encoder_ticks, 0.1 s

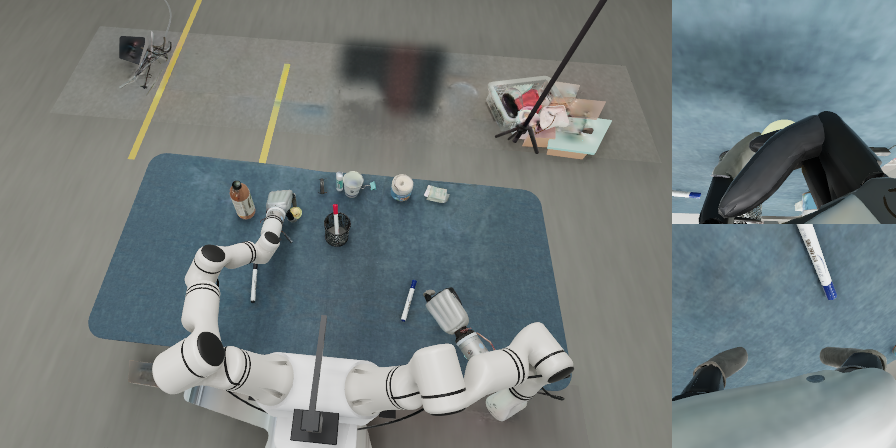R joints 18 -76 -28 -84 -99 100 -57, 276 -328 128, 48 -9 -87, 65 71 29, 62, tips 3 87 132, -6 142 144, -16 85 90, -29 92 71, -48 91 67. L joints -63 -104 -26 -47 3 35 49, 577 160 45, 6 -46 -88, 99 15 -1, 41, tips -1 95 121, 15 134 140, 21 84 89, 45 91 98, 52 87 60. Camera -99 -32 1259, 47 3 -88, 10 -100 2
2258,1178,1733,1096,920,3184,1398,62,3,87,132,-6,142,144,-16,85,90,-29,92,71,-48,91,67,1333,861,1751,1514,2083,2447,2607,41,-1,95,121,15,134,140,21,84,89,45,91,98,52,87,60

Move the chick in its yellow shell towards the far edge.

2258,1178,1733,1096,920,3184,1398,69,3,88,132,-6,141,144,-16,85,90,-29,92,71,-48,91,67,1310,818,1747,1620,2081,2395,2601,30,-1,95,121,15,134,140,21,84,89,45,91,98,52,87,60
